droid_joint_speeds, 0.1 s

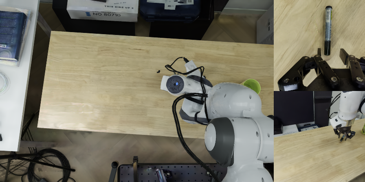R joints -15 41 13 -123 -80 155 -50, 529 -23 36, 15 -30 -94, -87 -49 2, 49. Camera 261 226 1340, 19 0 -98, -2 -100 0

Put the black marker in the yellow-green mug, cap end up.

[0.01, 0.02, -0.01, 0.01, -0.03, 0.01, 0.03, 0.44]
